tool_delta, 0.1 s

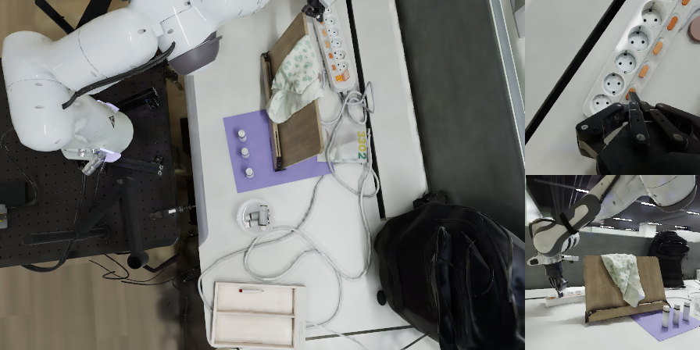R 189 1030 649, 19 96 -19, -74 2 -67, 0. Camera 1084, 0 99 12, 100 0 0

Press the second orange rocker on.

R508494485500501498501
